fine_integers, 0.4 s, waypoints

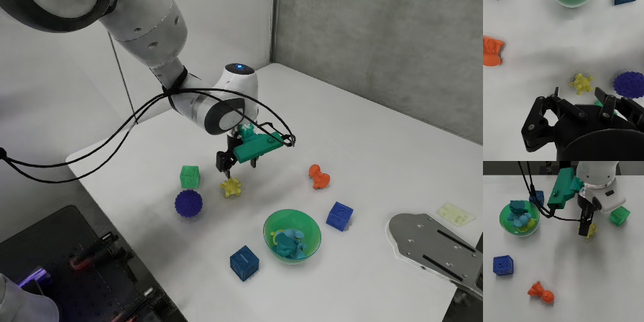R 616 36 99, 2 2 -100, -96 27 -1, 88. Camera 177 -398 722, 52 51 -68, 70 -72 0
61594,3642,9908,-18810,24869,23,8754

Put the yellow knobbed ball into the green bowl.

59630,5079,7508,-18929,25045,-51,8780
